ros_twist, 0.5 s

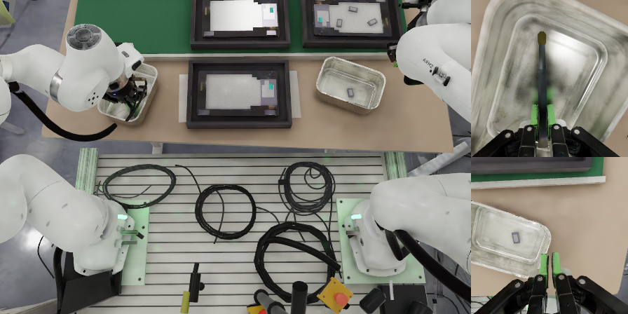R 381 -422 159, 18 0 -98, 0 -100 0, 3. L 332 317 19, 5 0 -100, 4 -100 0, 8. Camera -144 10 973, 31 0 -95, 0 -100 0

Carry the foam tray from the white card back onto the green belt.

right_twist: {linear: {x: -0.020, y: 0.237, z: -0.062}, angular: {x: 0.00, y: -0.27, z: -0.01}}
right_gripper: {position: 0.024}
left_twist: {linear: {x: 0.008, y: -0.057, z: 0.135}, angular: {x: 0.00, y: -0.11, z: -0.02}}
left_gripper: {position: 0.024}
